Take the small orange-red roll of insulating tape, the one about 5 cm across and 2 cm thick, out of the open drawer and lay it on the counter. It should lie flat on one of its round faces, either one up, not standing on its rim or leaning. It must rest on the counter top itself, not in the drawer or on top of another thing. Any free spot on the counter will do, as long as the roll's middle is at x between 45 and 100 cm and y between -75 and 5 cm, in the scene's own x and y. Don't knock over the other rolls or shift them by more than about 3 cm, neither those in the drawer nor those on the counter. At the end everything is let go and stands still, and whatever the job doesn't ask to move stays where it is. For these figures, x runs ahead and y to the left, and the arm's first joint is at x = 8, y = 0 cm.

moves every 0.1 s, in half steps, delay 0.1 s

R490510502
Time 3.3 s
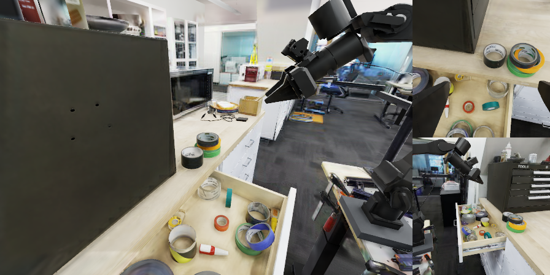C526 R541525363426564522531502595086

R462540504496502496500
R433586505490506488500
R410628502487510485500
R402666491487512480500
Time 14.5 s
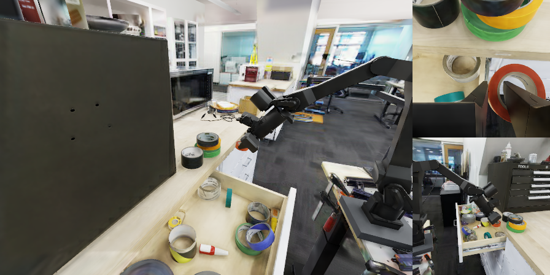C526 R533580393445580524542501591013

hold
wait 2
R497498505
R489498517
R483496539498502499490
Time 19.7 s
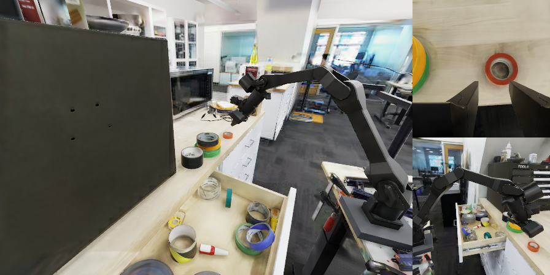C526 R534575441454584528555502584029

hold
hold
hold
hold
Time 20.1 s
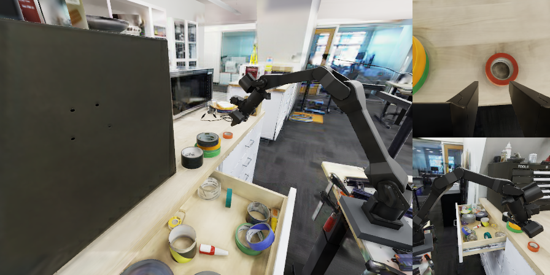C526 R534575441454584528555502584029

hold
hold
hold
hold
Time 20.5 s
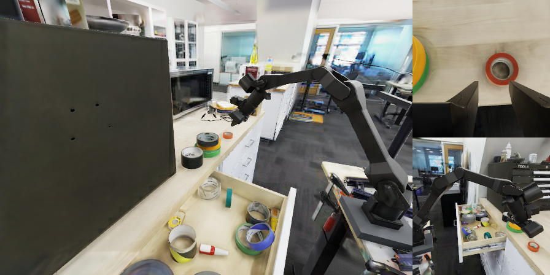C526 R534575441454584528555502584029

hold
hold
hold
hold
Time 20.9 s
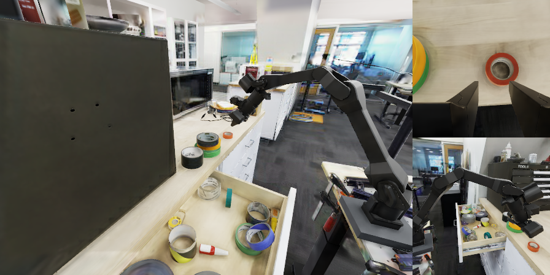C526 R534575441454584528555502584029

done
